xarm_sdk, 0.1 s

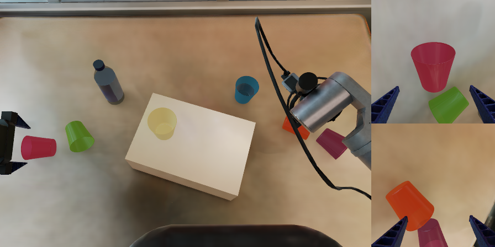R 484 -382 137, 41 -30 -86, 49 -72 49, 88. L 389 478 103, 20 -4 -98, 98 0 21, 103. Camera 147 3 850, 38 -1 -93, -2 -100 0
right.set_servo_cartesian([483.7, -381.7, 137.4, 150.3, -8.5, 39.0])
right.set_gripper_position(721)
left.set_servo_cartesian([389.3, 477.6, 103.2, 168.1, 2.1, 89.4])
left.set_gripper_position(850)

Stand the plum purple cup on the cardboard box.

right.set_servo_cartesian([457.6, -424.0, 125.5, 157.2, -4.2, 37.7])
right.set_gripper_position(724)
left.set_servo_cartesian([389.1, 477.6, 103.2, 168.2, 2.2, 89.4])
